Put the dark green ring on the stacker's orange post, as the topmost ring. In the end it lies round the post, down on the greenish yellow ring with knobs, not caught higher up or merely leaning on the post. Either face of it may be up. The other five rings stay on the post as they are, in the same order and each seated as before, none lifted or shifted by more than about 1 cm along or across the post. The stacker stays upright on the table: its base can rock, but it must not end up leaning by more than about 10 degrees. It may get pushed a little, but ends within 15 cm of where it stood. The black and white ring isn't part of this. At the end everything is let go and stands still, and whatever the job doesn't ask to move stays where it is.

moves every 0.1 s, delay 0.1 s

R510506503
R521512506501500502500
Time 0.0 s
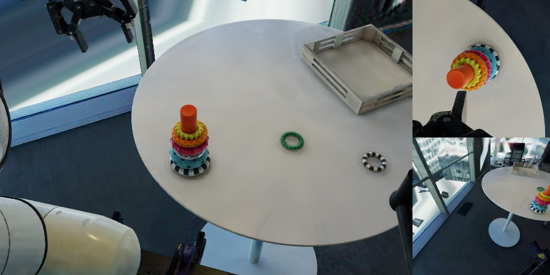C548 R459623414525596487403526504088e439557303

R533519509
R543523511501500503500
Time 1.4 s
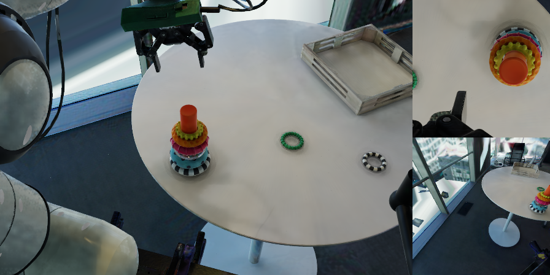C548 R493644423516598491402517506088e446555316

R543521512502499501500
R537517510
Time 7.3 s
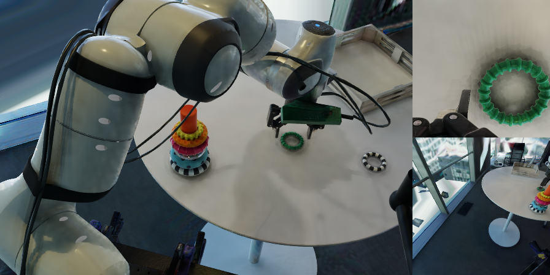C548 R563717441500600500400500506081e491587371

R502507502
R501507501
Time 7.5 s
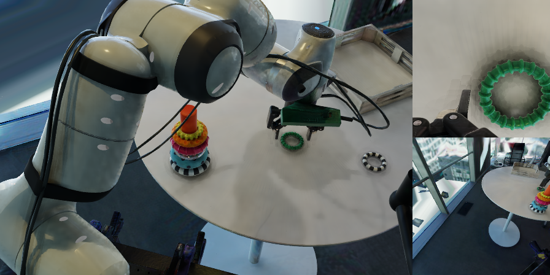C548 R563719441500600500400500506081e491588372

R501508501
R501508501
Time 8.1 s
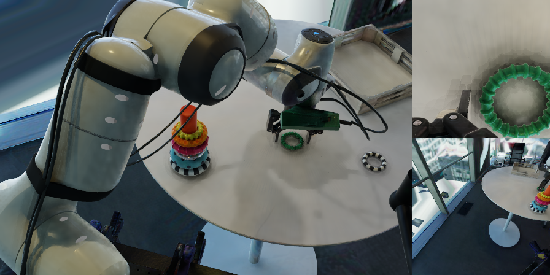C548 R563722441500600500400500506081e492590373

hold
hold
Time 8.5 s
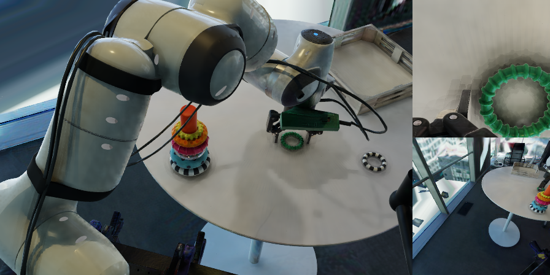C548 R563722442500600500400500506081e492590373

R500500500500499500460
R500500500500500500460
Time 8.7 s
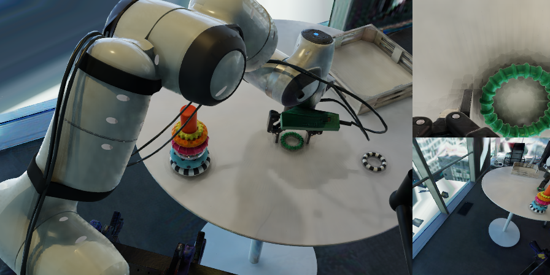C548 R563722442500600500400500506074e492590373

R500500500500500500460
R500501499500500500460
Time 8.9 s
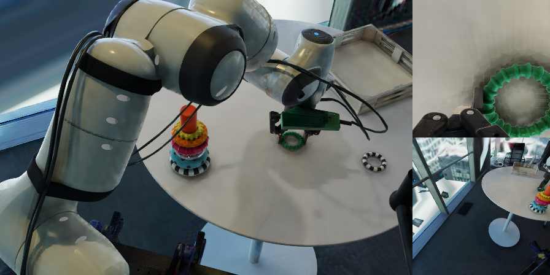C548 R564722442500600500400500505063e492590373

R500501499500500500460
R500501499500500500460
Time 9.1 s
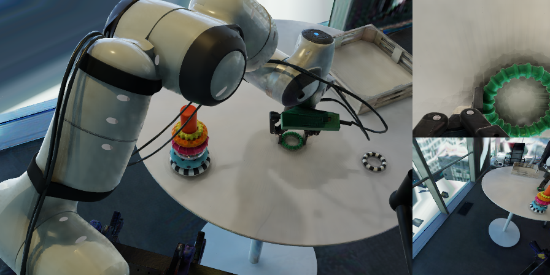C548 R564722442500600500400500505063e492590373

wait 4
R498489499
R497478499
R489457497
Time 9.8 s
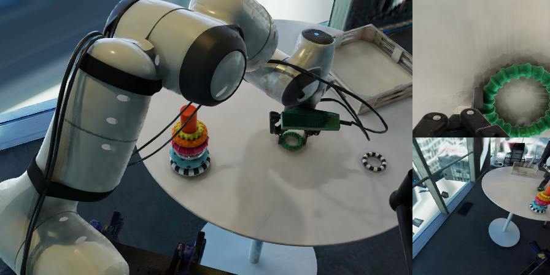C548 R564722442500600500400500505063e492590373

R481437494
R467425489
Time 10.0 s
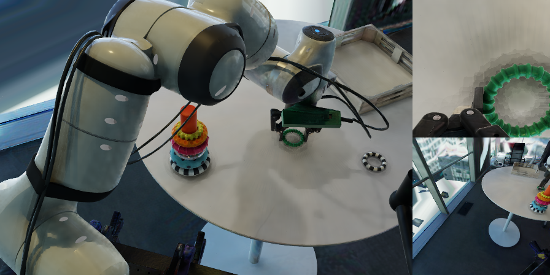C548 R564720443500600501400500505063e492589372

R456420483
R461441482497501501490
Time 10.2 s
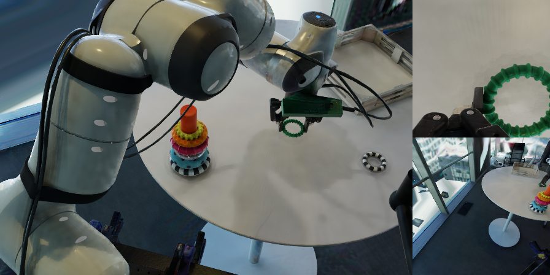C548 R562709444500600503400500505063e488583369

R455446478496501500490
R451450475496502500490
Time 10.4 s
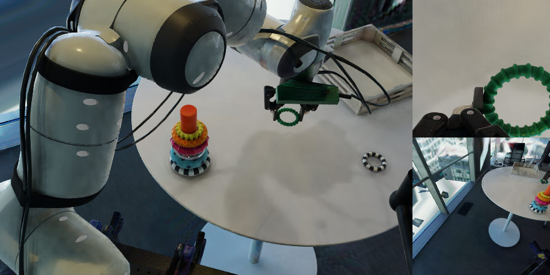C548 R557699443499600504400499504063e484577365

R443448473496502499490
R437445472496502499490
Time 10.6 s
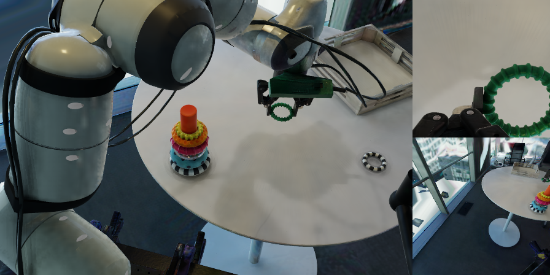C548 R553695442499600503400499504063e481573362

R450457474496502499490
R447460472496502499490
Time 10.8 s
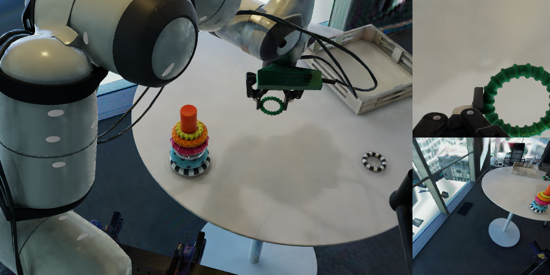C548 R543686441499600503400499504063e475567356

R444463470496502499490
R442467470496502499490
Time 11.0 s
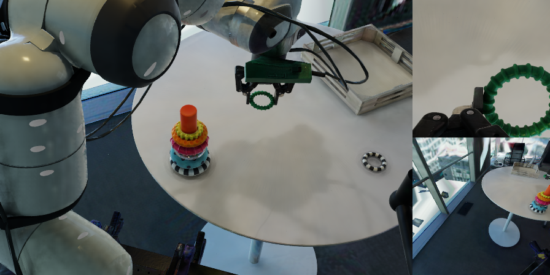C548 R537681439499600503400499504063e470564352

R441469471497502499490
R444472471497502498490
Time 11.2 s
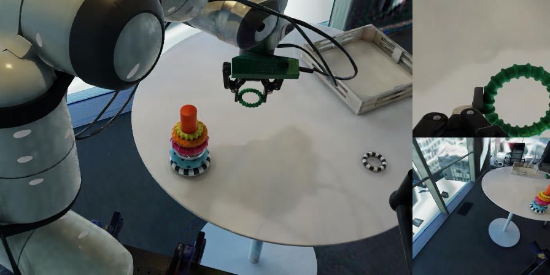C548 R529677438498600502400498504063e466561347

R460480474497502498490
R461484474497502498490
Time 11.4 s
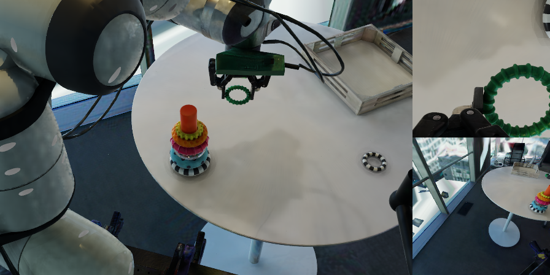C548 R522674436498600502400498503063e462559342

R460487474497502498490
R456488474497502498490
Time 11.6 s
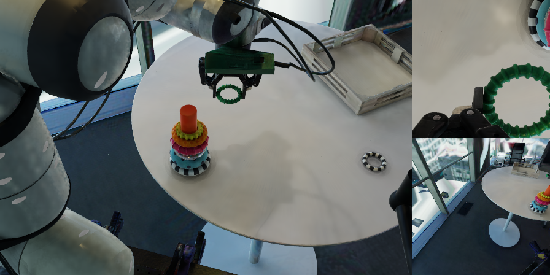C548 R517672434498600502400498503063e460557339

R463489477497502498490
R466490478497502498490
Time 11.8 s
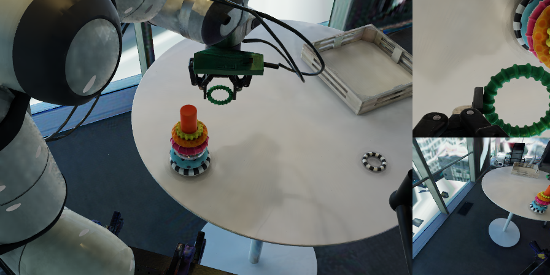C548 R511671433498600502400498503063e457556336

R470492478497503498490
R473494479497503498490
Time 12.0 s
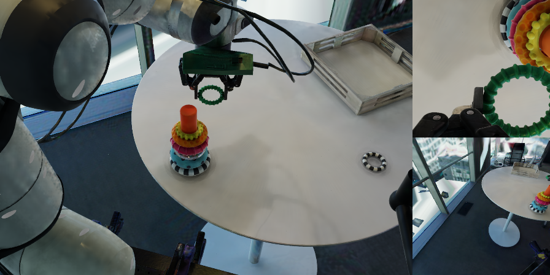C548 R506670432498600502400498503063e455556333

R475495480497502498490
R479495481497502498490
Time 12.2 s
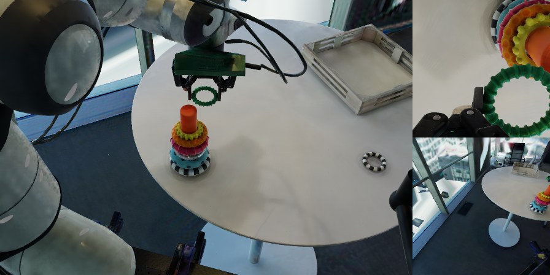C548 R503670431498600502400498504063e454555331

R482495483498502498490
R485496484498502498490
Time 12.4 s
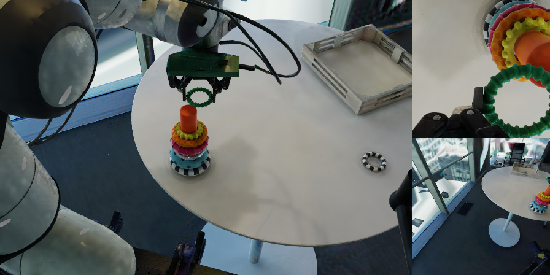C548 R500670430498600502400498503063e453555330

R486496485498502498490
R486496486498503498490
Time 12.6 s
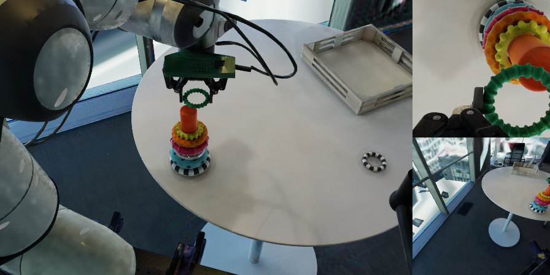C548 R498670429498600502400498503063e452555329

R486497487498503498490
R488496487498502498490
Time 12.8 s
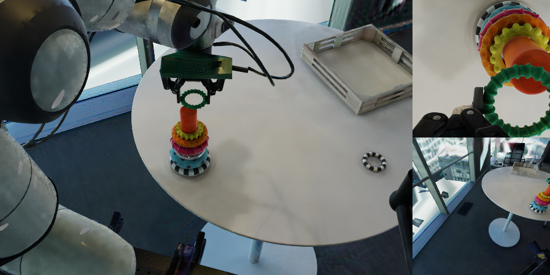C548 R497670429498600501400498503063e452555328

R491496488498502498490
R494496489498502498490
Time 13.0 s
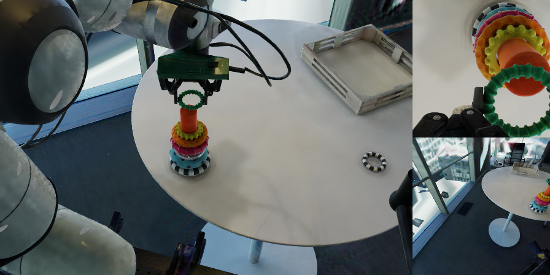C548 R495671428498600501400498503063e451555327

R496496489499502498490
R496496490499502498490
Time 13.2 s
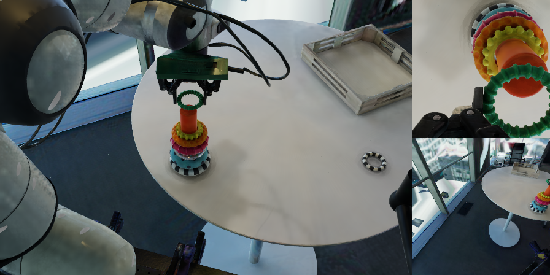C548 R495671428498600501400498503063e451555327

R496496490499502498490
R497496491499502498490
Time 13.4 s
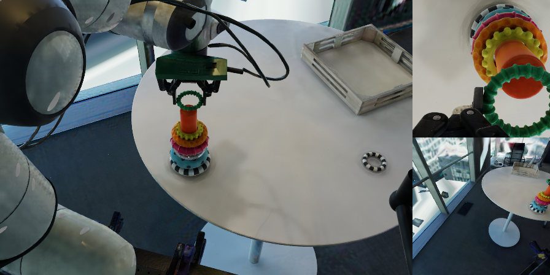C548 R495670428499600501400499504063e451555327

R498496493
R500498495
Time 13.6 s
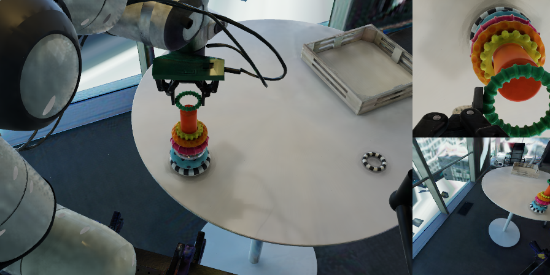C548 R494670427500600501400500505063e450555325

R501499497
R502500499
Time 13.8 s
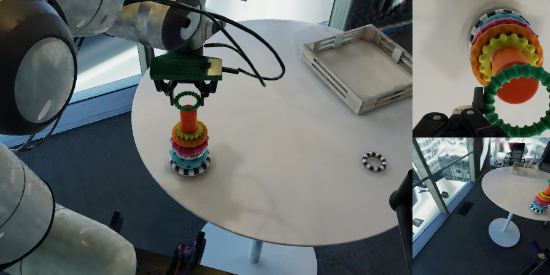C548 R494669426501600501400500505063e449555324

R502501500
hold
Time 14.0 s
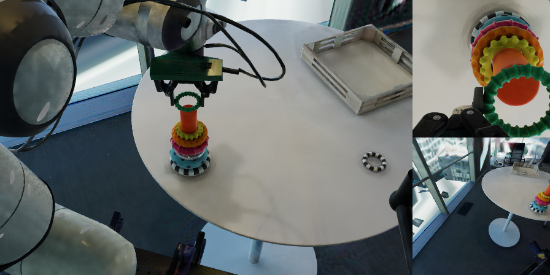C548 R494669425500600500400500506063e449555324

hold
R500501502
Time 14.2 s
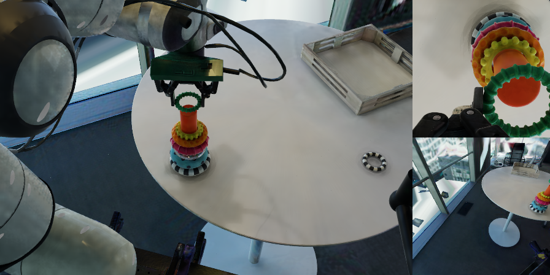C548 R494669425500600500400500506063e450555324

R500501502
R500501502
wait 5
R501500502
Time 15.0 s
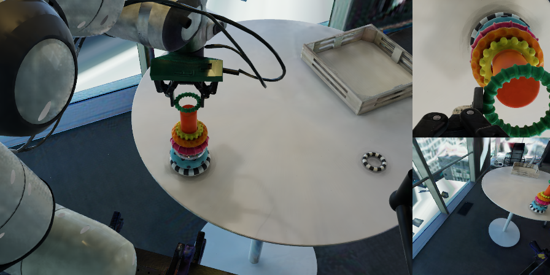C548 R494670425500600500400500506063e450555324

hold
hold
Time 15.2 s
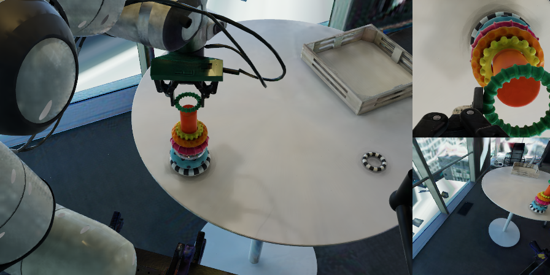C548 R494670425500600500400500506063e450555324

hold
hold
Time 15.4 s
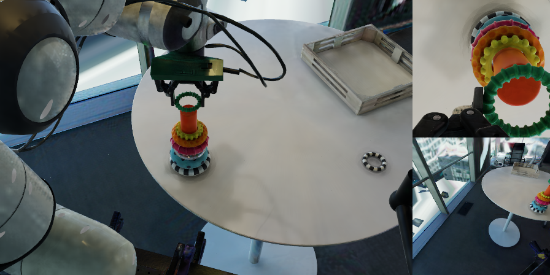C548 R494670426500600500400500506063e450555324

hold
R500502498
R500505497
R500508496
R500510495
R500510495
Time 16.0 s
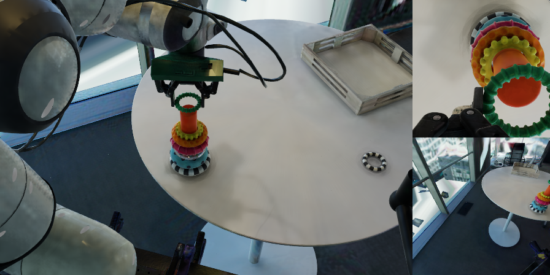C548 R494670425500600500400500506063e450555325

R501511496
R501512498
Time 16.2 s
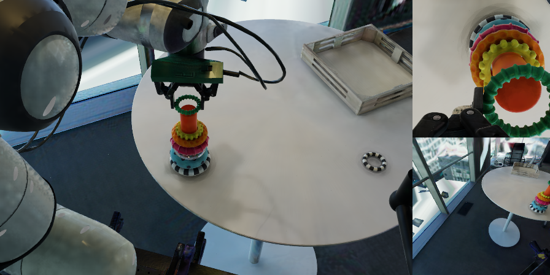C548 R494671425500600499400500506063e450555325

R501511499
R502512499
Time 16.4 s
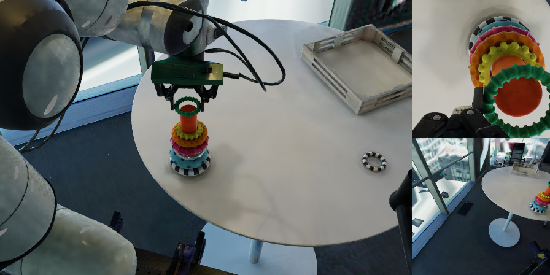C548 R494673425499600498400499506063e451555326

R502512499
R502512499
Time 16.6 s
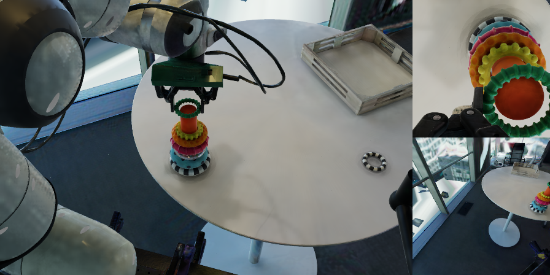C548 R494674425499600498400499506063e451555327

R501512499
R501512499
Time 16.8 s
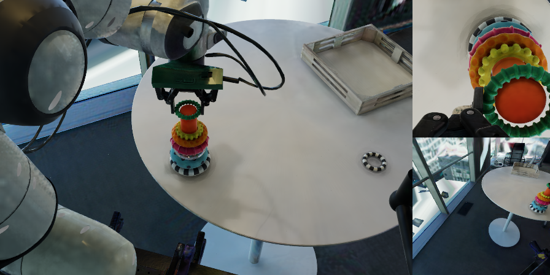C548 R494675425499600498400499506063e451555327

R501511499
R501512499
